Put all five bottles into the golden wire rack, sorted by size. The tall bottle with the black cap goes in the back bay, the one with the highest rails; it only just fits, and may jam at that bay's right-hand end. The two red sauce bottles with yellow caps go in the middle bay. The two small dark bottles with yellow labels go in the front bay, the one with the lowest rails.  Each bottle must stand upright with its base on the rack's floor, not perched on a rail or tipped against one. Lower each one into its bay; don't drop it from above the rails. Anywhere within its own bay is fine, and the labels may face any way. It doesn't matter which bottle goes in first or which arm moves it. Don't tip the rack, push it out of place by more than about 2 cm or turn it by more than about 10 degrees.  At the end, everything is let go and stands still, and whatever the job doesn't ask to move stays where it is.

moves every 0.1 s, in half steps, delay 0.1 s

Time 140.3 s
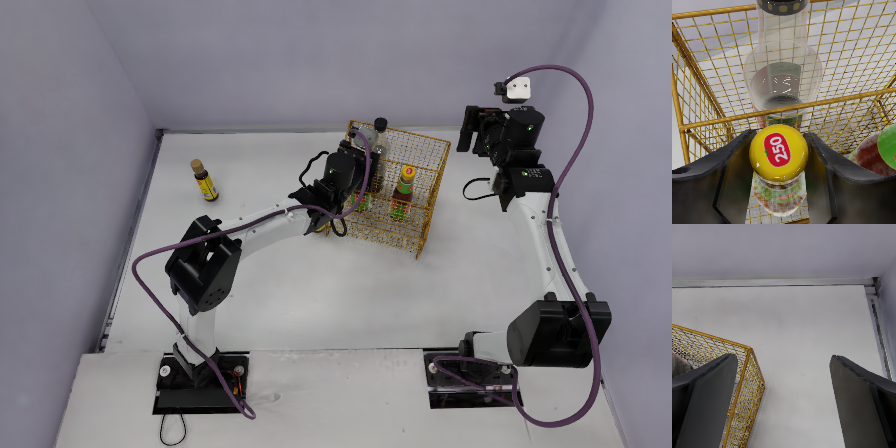C559 R579652404502528596600499498067 L520680405545522586588501453047

hold
L502498504
L502496504
L502496504
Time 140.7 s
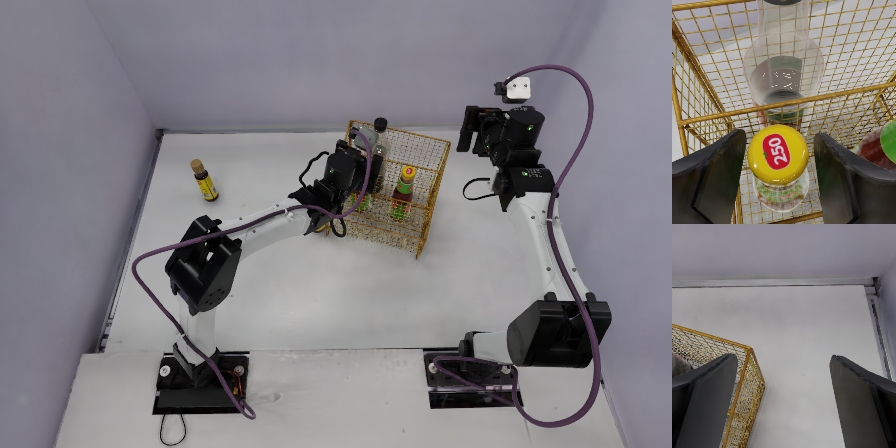C559 R579652404502528596600499498067 L520681404545523586588502453049

L496486491503500499511
L489476480503500499511
L475460460500510500517
L462450438497518501510
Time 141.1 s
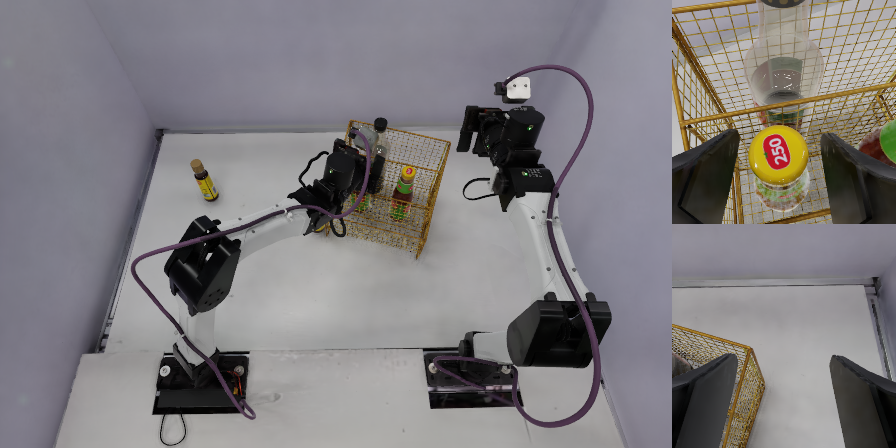C559 R579652404502528596600499498067 L519678403545522586588502453061

L452460435494530503507
L451480441491538507500
L447520460487546511500
L444554472481550517500
